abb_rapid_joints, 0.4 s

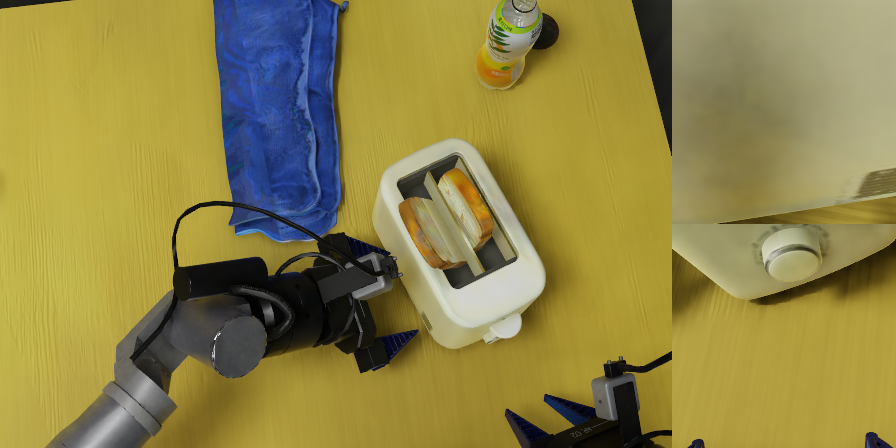R joints 42 -54 17 -131 -44 14 -78, 189 -206 68, 63 43 -64, 18 -89 -42, 61. L joints -32 30 -46 -86 77 40 145, 351 -72 54, 14 -81 -57, -98 -18 0, 103. Camera 161 33 1082, 27 -4 -96, -14 -99 0
T_ROB_R: MoveAbsJ [41.6,-54.3,16.6,-130.9,-43.6,14.4,-78.1], vmax, fine, tool0;
T_ROB_R: g_MoveTo 60.5;
T_ROB_L: MoveAbsJ [-32.1,29.9,-45.8,-85.7,77.5,39.7,144.6], vmax, fine, tool0;
T_ROB_L: g_MoveTo 102.8;

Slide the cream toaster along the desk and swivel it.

T_ROB_R: g_MoveTo 60.2;
T_ROB_L: MoveAbsJ [-39.2,26.3,-48.4,-76.8,84.5,40.7,151.2], vmax, fine, tool0;
T_ROB_L: g_MoveTo 103.4;
